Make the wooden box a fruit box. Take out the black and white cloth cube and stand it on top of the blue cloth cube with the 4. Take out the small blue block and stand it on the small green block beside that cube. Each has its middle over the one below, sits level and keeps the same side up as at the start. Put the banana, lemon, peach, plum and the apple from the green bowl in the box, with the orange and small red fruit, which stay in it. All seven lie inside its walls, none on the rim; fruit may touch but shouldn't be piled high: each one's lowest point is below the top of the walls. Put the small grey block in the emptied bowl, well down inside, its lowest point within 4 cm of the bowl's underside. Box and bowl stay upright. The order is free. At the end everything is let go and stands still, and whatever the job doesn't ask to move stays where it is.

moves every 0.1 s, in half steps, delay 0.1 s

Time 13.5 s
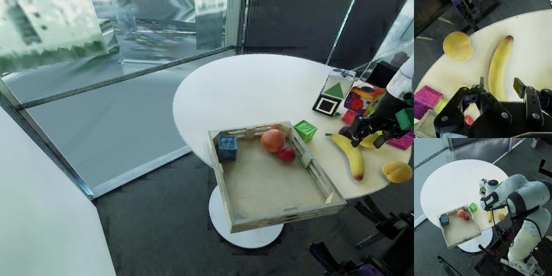C546 R617612351500600500400500505060e633464270

R497500519
R497500519
R498500517
R500502515
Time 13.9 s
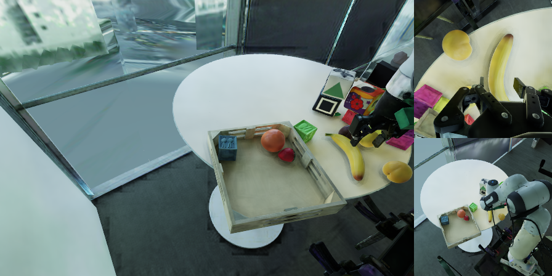C546 R616612353500600501400500506060e633464270

R500504508
R501506504
R502504500
hold
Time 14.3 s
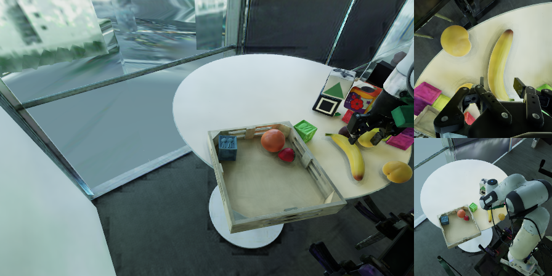C546 R616612354501600501400500506060e632465271

R501498496
R501496496
R501496496
R501496496
R501496496
R500496498
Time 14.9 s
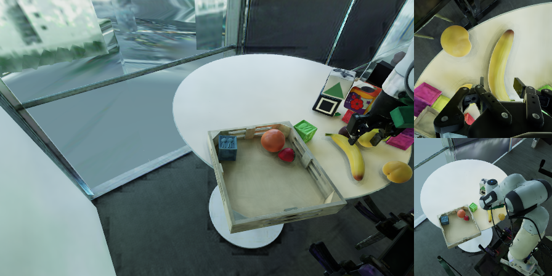C546 R616613354501600500400501506060e631465272

R500496498
R500496498
R499520504
R496544509
R496560509
R499574513
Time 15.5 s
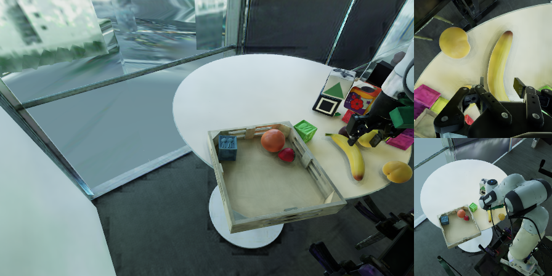C546 R616614354500600499400500507060e631466273

R503570514
R505562513
R509550510
R508540508
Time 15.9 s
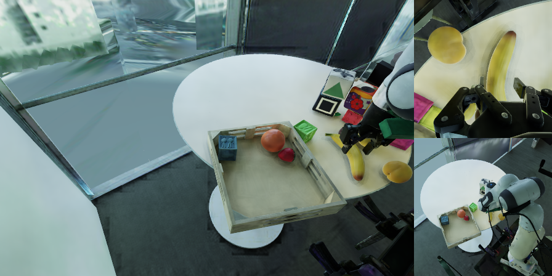C546 R615622353500600498400500507060e627468279

R508528508
R506520509
R507514511
R507512511
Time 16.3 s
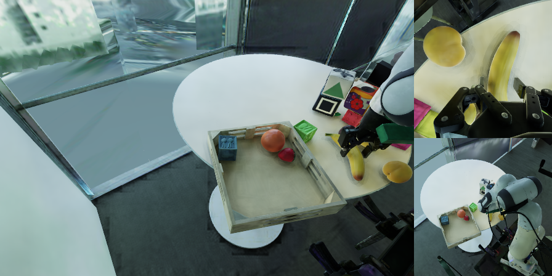C546 R615624352501600498400501507060e626470281

R507512511
R506512507
R505508503502500500460
R502504501500500500460
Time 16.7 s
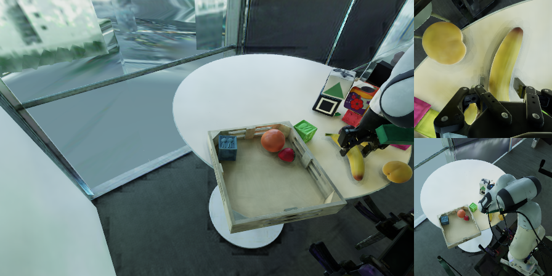C546 R616625354501600500400501506059e625470282

R500500500500500500460
R498498500500500500460
R498496500500500500461
R498496500500500500464
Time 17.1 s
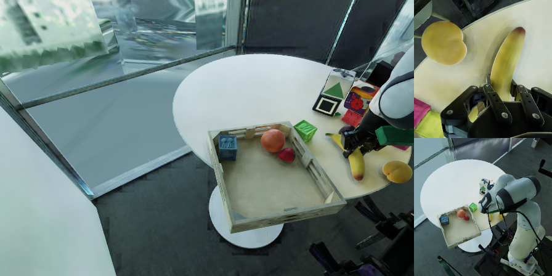C546 R616626354501600500400501506035e625470283

R498496500500500500464
R498496500500500500464
hold
hold
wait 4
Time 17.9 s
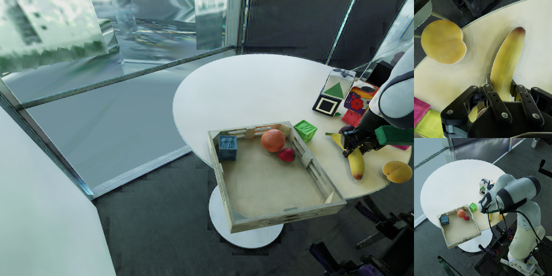C546 R616626354501600500400501506035e625470282

hold
R500476492
R503452487
R493416481
R487384474
R445382460
R408390445
